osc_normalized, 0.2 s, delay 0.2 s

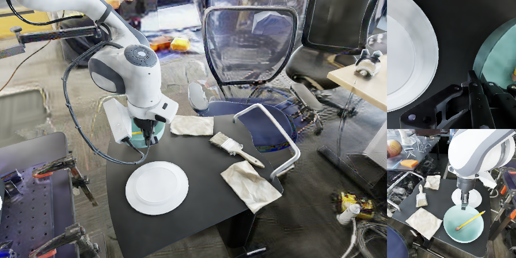R 429 161 65, -2 20 -98, -4 98 20, 3. Camera 338 -420 654, 29 67 -68, 92 -40 0

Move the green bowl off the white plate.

[-0.001, -0.002, -0.001, 0.000, 0.000, 0.000, 0.99]
